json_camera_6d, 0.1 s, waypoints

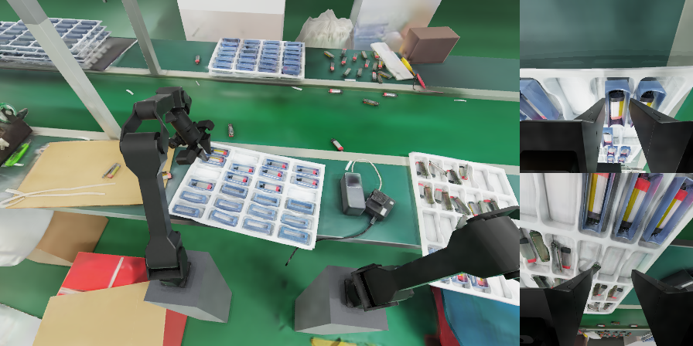R 568 173 623, -3 22 97, -100 -2 -3, 46. L -187 -60 851, 35 63 70, 27 -78 56, 24. Camera 700, 0 -57 -82
{"right": {"position": [0.568, 0.173, 0.623], "rotation": [-0.011, 0.975, -0.224, -0.999, -0.018, -0.027], "gripper": 0.046}, "left": {"position": [-0.187, -0.060, 0.851], "rotation": [-0.896, 0.007, 0.444, 0.274, -0.779, 0.565], "gripper": 0.024}}

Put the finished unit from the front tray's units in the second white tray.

{"right": {"position": [0.508, 0.071, 0.669], "rotation": [0.309, 0.932, -0.192, -0.939, 0.265, -0.220], "gripper": 0.045}, "left": {"position": [-0.187, -0.065, 0.842], "rotation": [-0.894, 0.001, 0.448, 0.281, -0.776, 0.565], "gripper": 0.015}}
